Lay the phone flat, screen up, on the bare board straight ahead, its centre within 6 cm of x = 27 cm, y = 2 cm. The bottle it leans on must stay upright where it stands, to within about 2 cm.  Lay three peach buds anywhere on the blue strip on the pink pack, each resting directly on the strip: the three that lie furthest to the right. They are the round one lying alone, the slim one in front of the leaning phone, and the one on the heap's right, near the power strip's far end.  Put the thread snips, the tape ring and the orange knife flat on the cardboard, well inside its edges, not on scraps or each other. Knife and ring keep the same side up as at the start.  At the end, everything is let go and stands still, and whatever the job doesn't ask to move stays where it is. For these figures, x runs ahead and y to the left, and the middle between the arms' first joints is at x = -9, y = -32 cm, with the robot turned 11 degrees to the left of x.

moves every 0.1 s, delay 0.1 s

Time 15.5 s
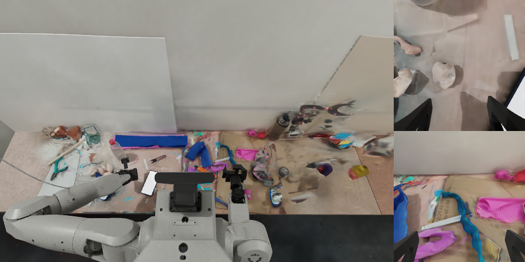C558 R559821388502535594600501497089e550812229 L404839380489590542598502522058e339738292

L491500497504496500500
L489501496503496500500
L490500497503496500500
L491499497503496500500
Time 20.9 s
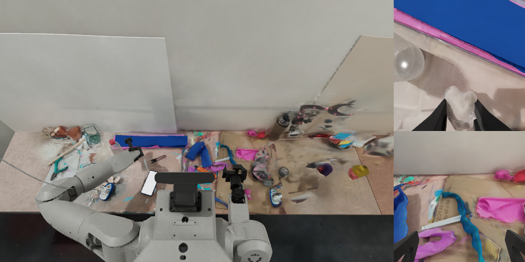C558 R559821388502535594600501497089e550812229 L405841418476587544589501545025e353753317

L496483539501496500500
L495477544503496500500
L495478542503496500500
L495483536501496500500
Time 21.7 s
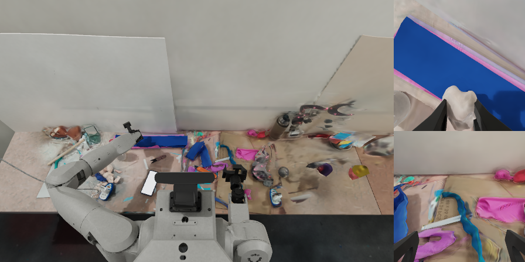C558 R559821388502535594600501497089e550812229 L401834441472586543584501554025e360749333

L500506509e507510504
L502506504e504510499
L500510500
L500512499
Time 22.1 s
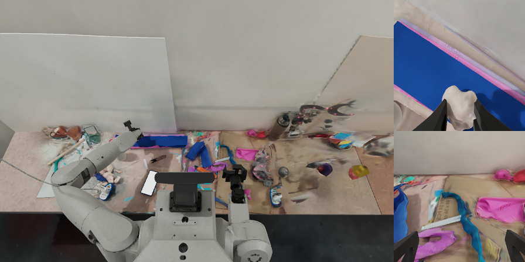C558 R559821388502535594600501497089e550812229 L401837445471586542583501555025e363752335

L500510500
L501508501
L500507501
L500507501
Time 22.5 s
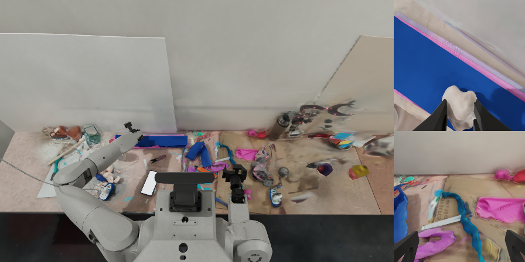C558 R559821388502535594600501497089e550812229 L401841445471586542584501555025e364754336

L500505501
L500502501
hold
hold
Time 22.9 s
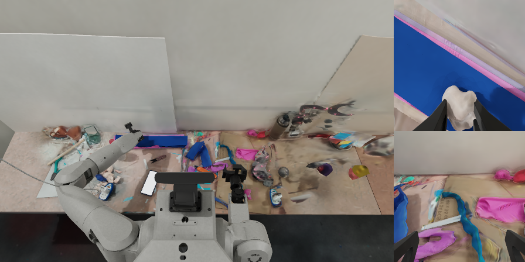C558 R559821388502535594600501497089e550812229 L401842445471586542584501555025e365755336

hold
L500499500501500500536
L500499500501500500536
L500499500500499500525
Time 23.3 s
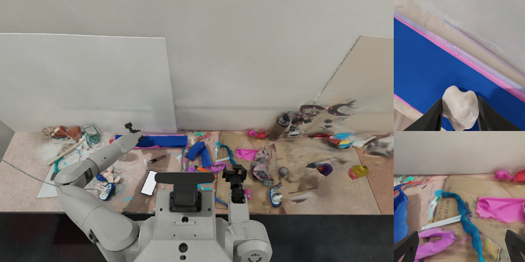C558 R559821388502535594600501497089e550812229 L401842445471586542584501555045e365755336

L500500499500499500506
L499491500
L500482500
L502473494499503500495
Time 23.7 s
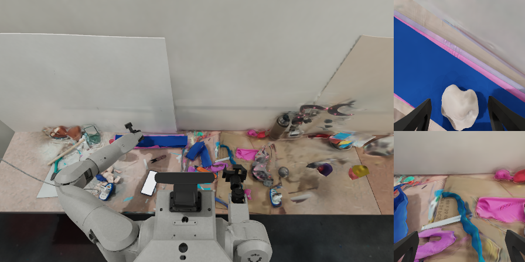C558 R559821388502535594600501497089e550812229 L401842445471586542584501555059e365754335

L500469488498505500495
L499474479497507500494
L500486472496509500494
L503497466495511500494
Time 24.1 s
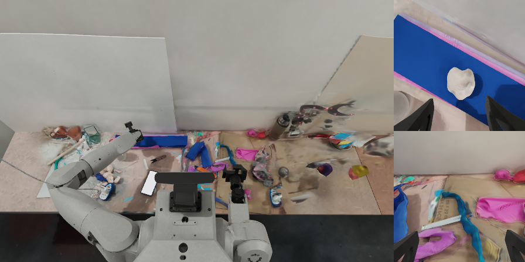C558 R559821388502535594600501497089e550812229 L404832439475587542588502547053e360750332

L504504463494512500494
L504507463494512500495
L503505465494512500500
L501504465494512500500
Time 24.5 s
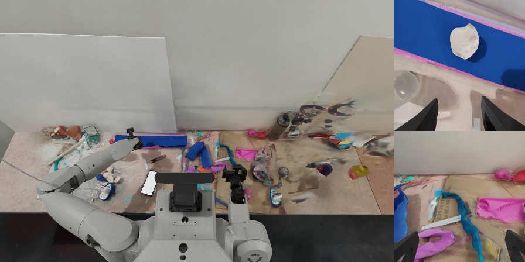C558 R559821388502535594600501497089e550812229 L406834426482591538595505531045e354746325

L499504464494513499500e486497475
L494504464494513499500e485496472
L489506461494513500500
L485505462494513501500
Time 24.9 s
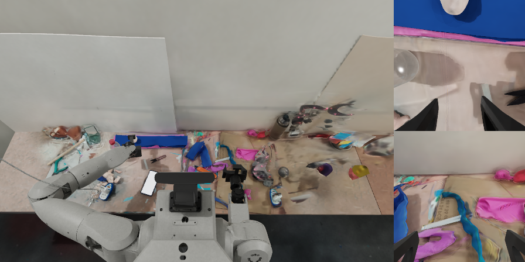C558 R559821388502535594600501497089e550812229 L407836412491594533599506512045e349745316

L484502465494513500500
L480500468494513500500
L477500469494512501500
L474499471494512501500
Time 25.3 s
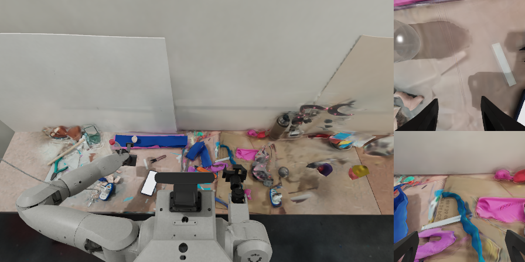C558 R559821388502535594600501497089e550812229 L402837399497596526599505492045e343740306

L474498472494512500500
L473498474495511500500
L472497477495510501500
L474497480496509501500
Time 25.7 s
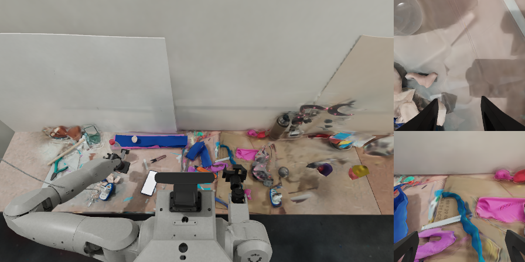C558 R559821388502535594600501497089e550812229 L393838388501598518596503473045e340735297

L478497483497508500500
L482497486497506500500
L488498491498503501500
L491498494499503501500
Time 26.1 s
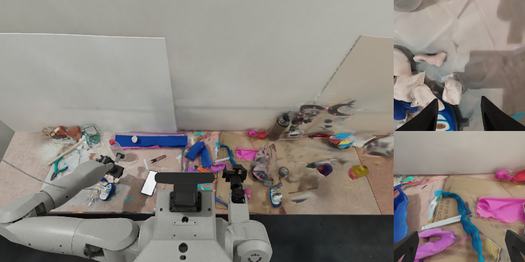C558 R559821388502535594600501497089e550812229 L386838381503599513593502463045e338732291

L491498494499504500500
L490498493499503500500
L489498494499502500500
L492498495499502500500
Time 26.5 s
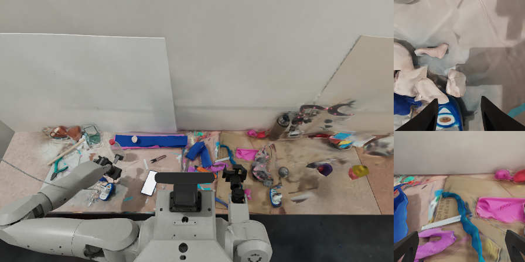C558 R559821388502535594600501497089e550812229 L384837379504599511591501458044e337731289

L492498496499502501500
L492498495499502501500
L494499496499502500500
L495499498
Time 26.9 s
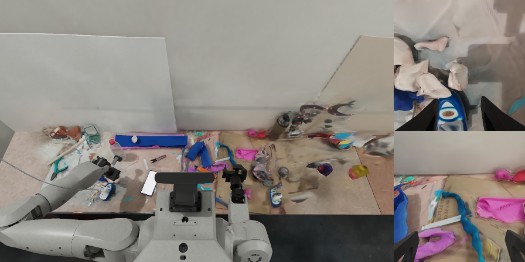C558 R559821388502535594600501497089e550812229 L382837377505599509589500455044e337730287

L497499500
L497498501
L497498501
L498499501
L498499501
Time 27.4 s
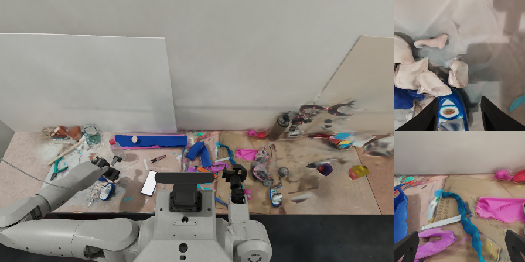C558 R559821388502535594600501497089e550812229 L381837376505599509589500454044e337729287

hold
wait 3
L501508501
L501517502
L502525502
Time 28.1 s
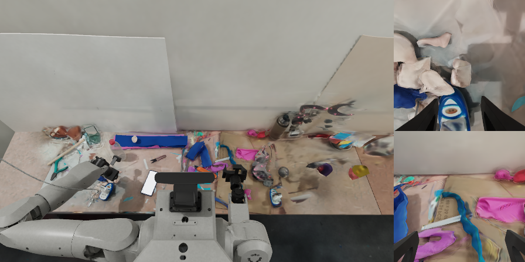C558 R559821388502535594600501497089e550812229 L380838377504599509589500455044e337730287

L506527502
L507524501
L505515501
L503512502e502511503
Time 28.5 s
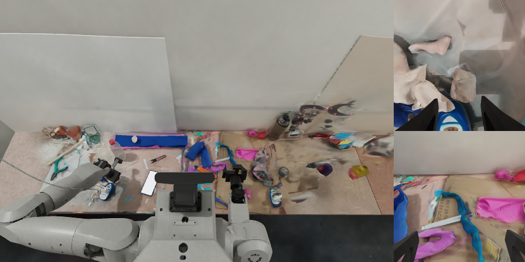C558 R559821388502535594600501497089e550812229 L380846377504600509589500455044e338733290

L503512502e502511502
L503516498
L504519494
L505515495
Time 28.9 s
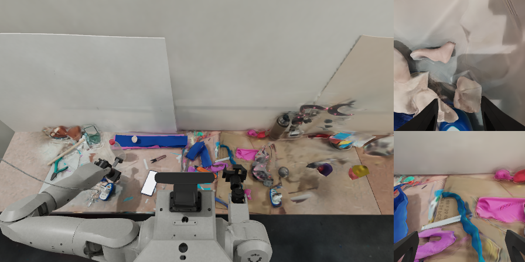C558 R559821388502535594600501497089e550812229 L380849379504599510589501455044e339735291

L504510501
L504510500
L504509499
L504507498
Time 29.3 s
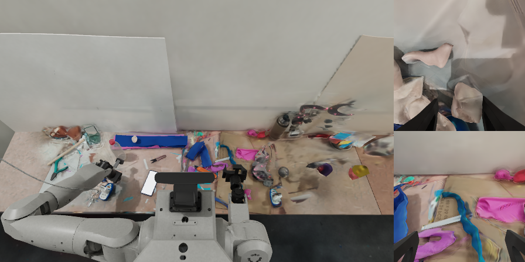C558 R559821388502535594600501497089e550812229 L380852379504599510589501455044e339737293

L503504499
L503503499500500500464
L503502499500500500464
L503502499500500500478
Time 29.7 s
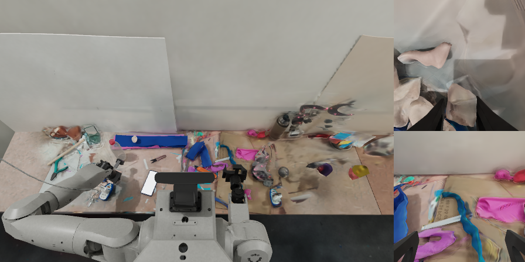C558 R559821388502535594600501497089e550812229 L380853379504599509589501455023e339737293

L503502499500501500495
L503502499500501500494
L503501500500500499494
L502501500500500499504
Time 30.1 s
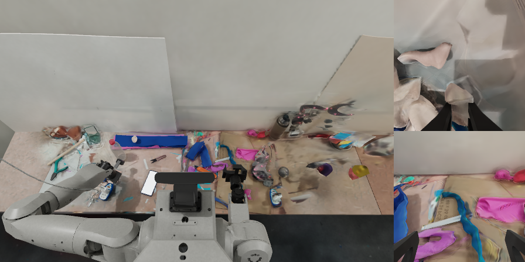C558 R559821388502535594600501497089e550812229 L380853379503599510589501455015e339737293

hold
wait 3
L501491500500500500507
L501482500
L504472505500498500500
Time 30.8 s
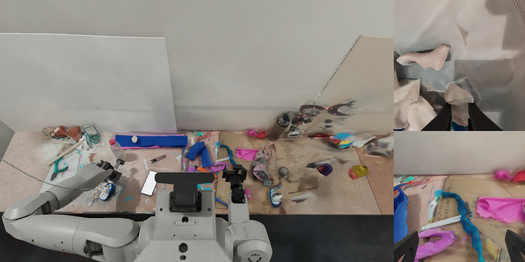C558 R559821388502535594600501497089e550812229 L382853378504599509589501454015e339737293

L505467509501497500500
L509470522504495501500
L517478525505494501500
L522490524504494501500
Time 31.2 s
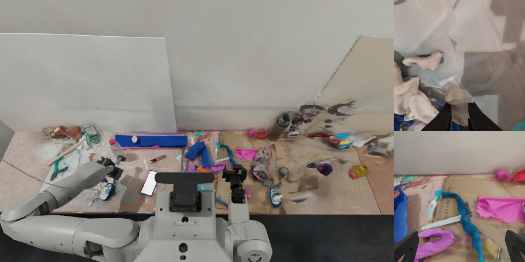C558 R559821388502535594600501497089e550812229 L386844382504599511591501459015e339736293

L529495525504495499500
L529497526504494499500
L527497527504494500500
L525496528504494500500
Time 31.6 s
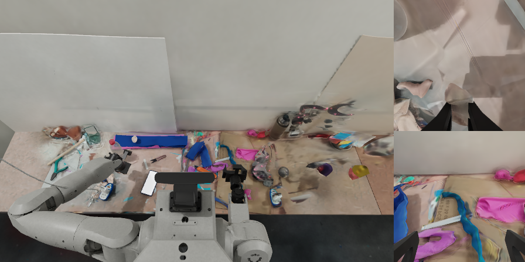C558 R559821388502535594600501497089e550812229 L397843390504599516594502467015e342740300

L524496530504494499500
L521494532504493499500
L518493533504493500500
L516492534505493500500
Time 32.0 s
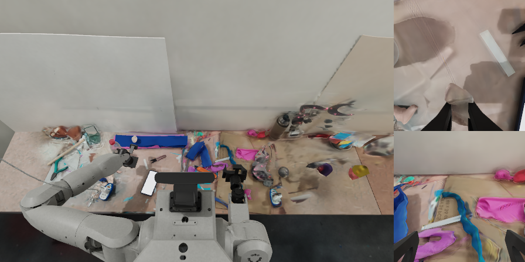C558 R559821388502535594600501497089e550812229 L406843400503598521597502476015e346745309

L515491535505494500500e512503525
L512488537504493500500e512501526
L510483542505493500500
L508481544506493500500
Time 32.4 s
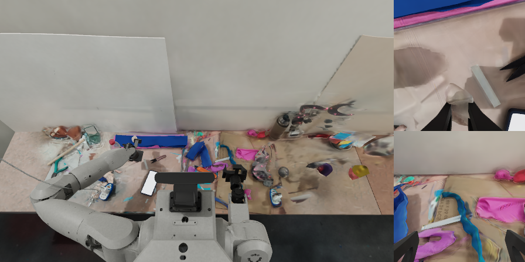C558 R559821388502535594600501497089e550812229 L412842411502597525599502485015e351748318

L507484540505494500500
L505485538504494500500
L503485538504494500500
L503485539504493500500
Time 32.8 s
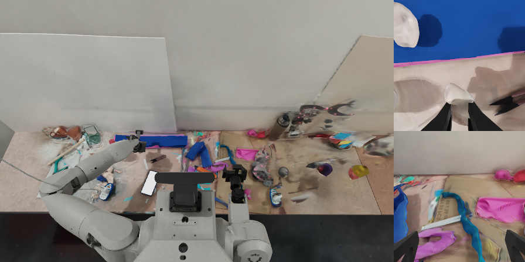C558 R559821388502535594600501497089e550812229 L416838425500595530600502494015e356750326

L503486539504493500500e514496523
L502489526503496500500e508493517
L501494523503497500500
L499501522503497500500
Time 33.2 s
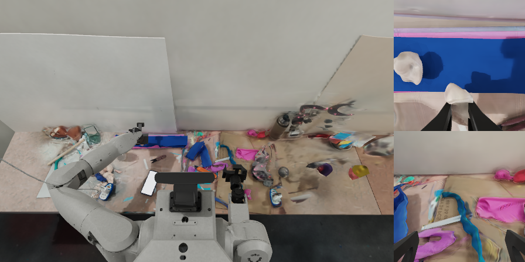C558 R559821388502535594600501497089e550812229 L418834437498594534600501501015e361750333

L496508520502496501500
L500505511
L500506505
L497506503
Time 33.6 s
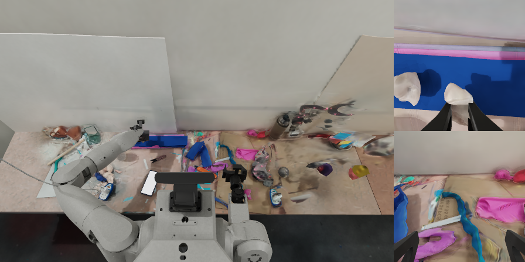C558 R559821388502535594600501497089e550812229 L418836443497593536600501505015e364752337

L495507503
L496507502
L497505503
L497504503
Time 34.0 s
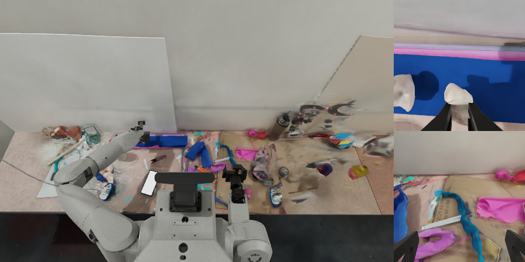C558 R559821388502535594600501497089e550812229 L418840443497593536600501505015e365753337

L496504503501499500500
L496504502
L496502501
L496501501
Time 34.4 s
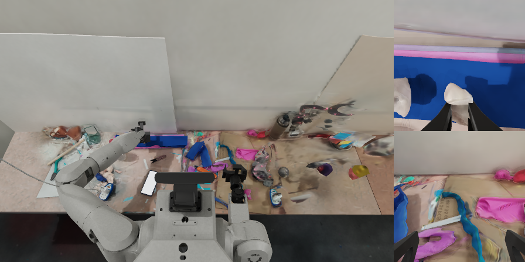C558 R559821388502535594600501497089e550812229 L419842444498593537600500505015e366754337

L496500501
L495500500
L496500500
L496500500
L496500500
L496500500
L497500500
L498500500
hold
L499500500500500500533
L499499500500500500533
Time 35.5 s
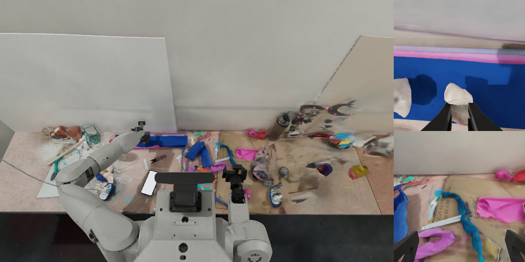C558 R559821388502535594600501497089e550812229 L418842445497593538600500506020e366754337

L500499500500500500523
L502497501500500500505
L502489501
L501481501
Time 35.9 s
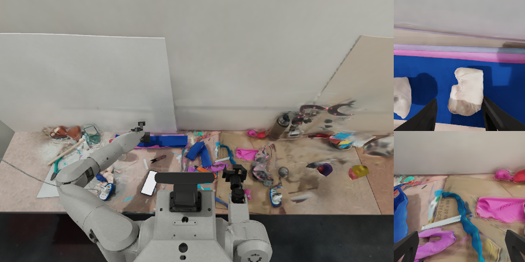C558 R559821388502535594600501497089e550812229 L418843444497593537600501506047e366754337

L501473495500503500500
L499466492500506501500
L498473482499511501500
L497485474499515502500
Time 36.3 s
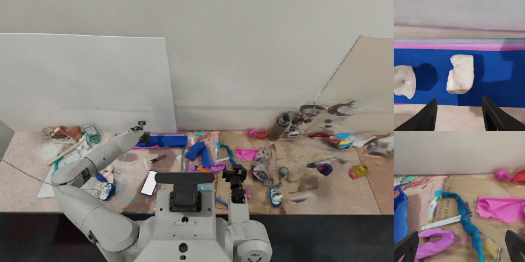C558 R559821388502535594600501497089e550812229 L419835440499593536600502499047e363751335

L498497467498517502500
L498505462496517503500
L499507462496517503500
L500503465498518502500
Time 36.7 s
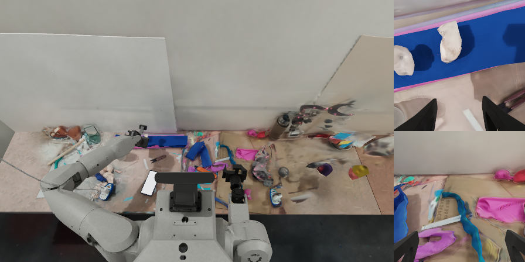C558 R559821388502535594600501497089e550812229 L420833429504594533597504476047e356746329

L499503465498518502500
L497504464497517503500
L498503466497516503500
L500501468498517502500
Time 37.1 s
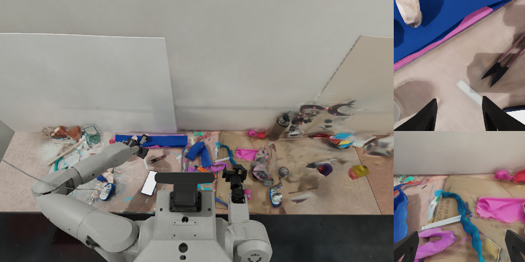C558 R559821388502535594600501497089e550812229 L420837414509596527587506452047e351744322

L500501469498517502500
L497502469498516502500
L492501473498517502500e491498481
L489500475498518502500e491499479
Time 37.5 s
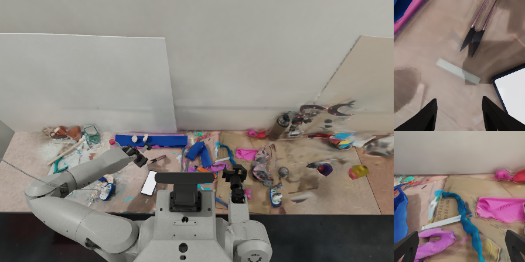C558 R559821388502535594600501497089e550812229 L421838401512597521572506431047e348740316

L480502477497518503500
L476508473495517503500
L470501486498517503500
L467494497500517502500e492496481
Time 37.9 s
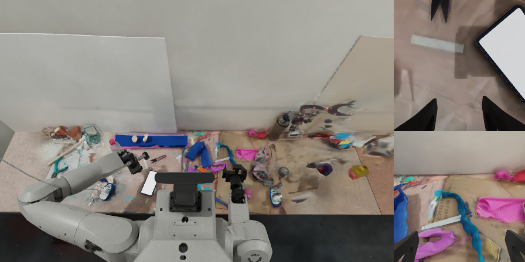C558 R559821388502535594600501497089e550812229 L414842389513599511551502414047e344739310

L464491505500515502500e494499481
L459497501499515503500e494501482
L456508491496513503500
L461508491495511502500
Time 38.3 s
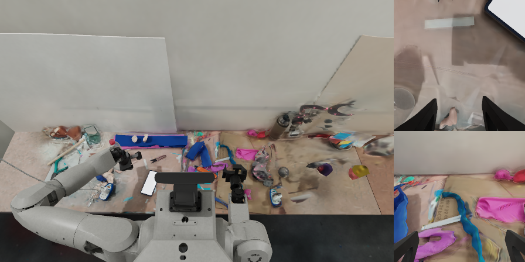C558 R559821388502535594600501497089e550812229 L401838392512599509530505405047e342737305

L477500501499507501500
L481494507501506501500e499503493
L481494507500507500500e499504493
L477499502499508501500
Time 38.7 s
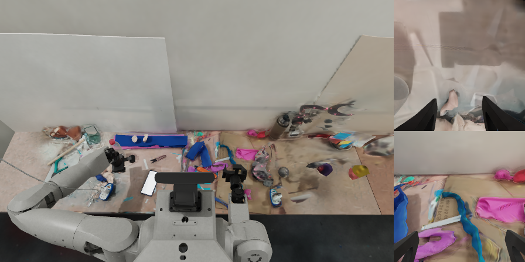C558 R559821388502535594600501497089e550812229 L392838392512599505519502402047e341736302

L479508493498504502500
L486505493498503501500
L490499500499504500500
L489498502500503500500
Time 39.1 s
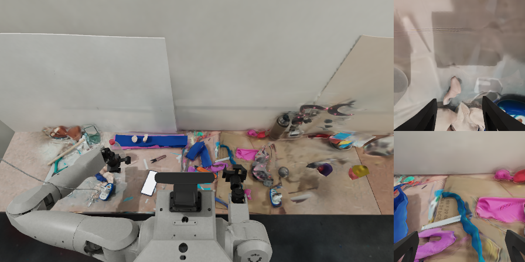C558 R559821388502535594600501497089e550812229 L385840390511599501511500401047e341737300

L489498503500502501500
L491497502500503501500
L491497502
L491497502500502500500
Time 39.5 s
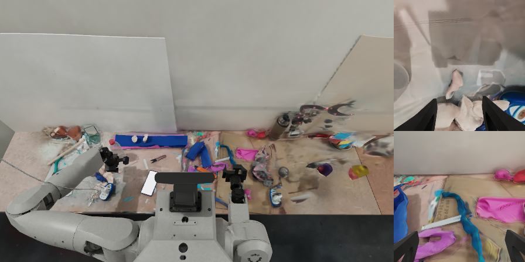C558 R559821388502535594600501497089e550812229 L382840391510599500507500400047e341737300

L491498502500502500500
L494498502
L498498501
hold
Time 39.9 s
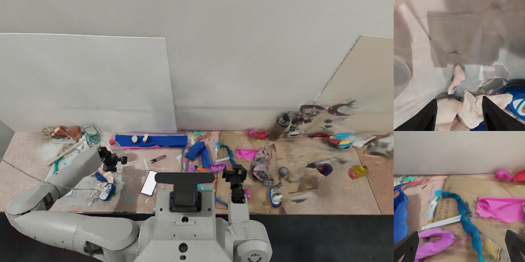C558 R559821388502535594600501497089e550812229 L380840391510599500505500400047e341736300

L499499501
L499498501
hold
hold
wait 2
